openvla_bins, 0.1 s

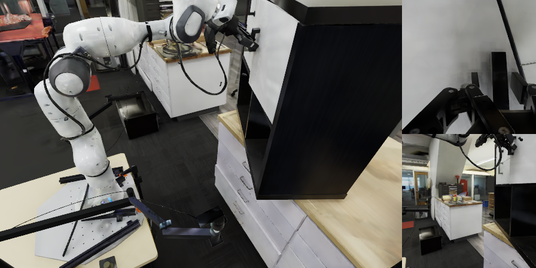R 206 -357 845, 81 29 51, -11 -78 62, 44. Camera 843, 2 -77 -64

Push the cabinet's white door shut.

130 128 128 128 129 129 127
